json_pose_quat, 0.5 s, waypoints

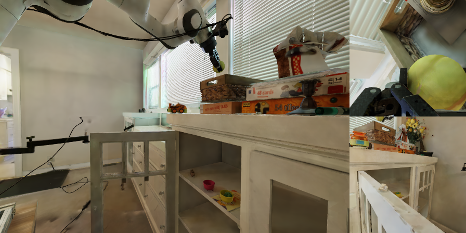R 865 -32 637, 78 4 -62, -55 -43 -72, 62. Camera 192 -462 394, 64 77 -3, 77 -64 0
{"arm": {"position": [0.865, -0.032, 0.637], "rotation": [0.246, -0.765, 0.475, -0.357], "gripper": 0.062}}

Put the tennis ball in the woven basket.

{"arm": {"position": [0.936, -0.018, 0.571], "rotation": [0.243, -0.785, 0.418, -0.387], "gripper": 0.022}}
